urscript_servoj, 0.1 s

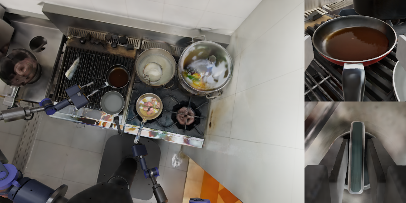R joints 74 -100 -108 -65 11 -23 -140, 266 -22 -136, 83 48 -30, -1 54 84, 14. L joints 39 19 6 -102 90 29 -158, 564 311 141, 71 -67 -23, -69 -72 -5, 62. Camera 388 -138 1240, 14 3 -99, 19 -98 0
servoj([1.2904, -1.7403, -1.8894, -1.1288, 0.1946, -0.3968, -2.4451]) # right
rq_move(215) # right
servoj([0.6791, 0.3235, 0.1090, -1.7835, 1.5628, 0.5007, -2.7615]) # left
rq_move(80) # left

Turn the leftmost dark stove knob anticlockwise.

servoj([1.2336, -1.8277, -1.7926, -1.1886, 0.1162, -0.3032, -2.6080]) # right
rq_move(157) # right
rq_move(81) # left
